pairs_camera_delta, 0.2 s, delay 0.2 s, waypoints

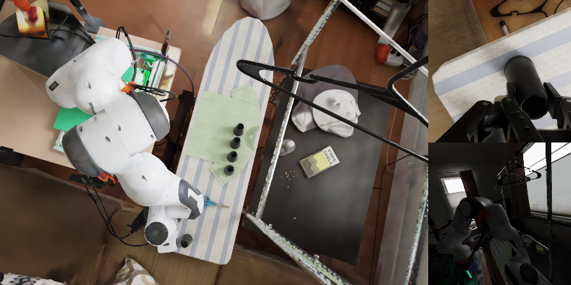R -169 319 1175, 0 15 99, 63 -76 12, 32. Camera 1425, 0 -16 -99

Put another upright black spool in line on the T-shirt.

position x=+11 y=-34 z=-29 rotation rx=-0.1 ry=-0.3 rz=+0.5 grip=-32
